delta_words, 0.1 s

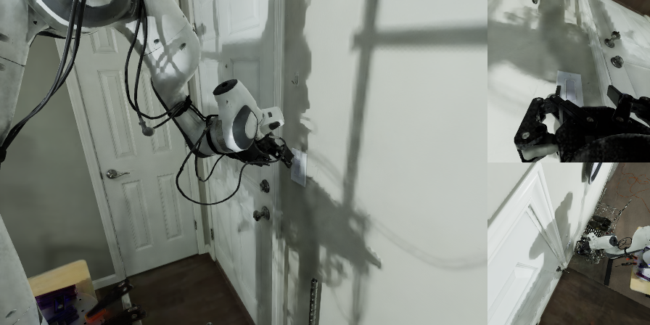R 108 310 827, 47 76 45, -70 0 72, 88. Camera 526, -1 35 94, 100 4 0

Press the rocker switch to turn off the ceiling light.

done
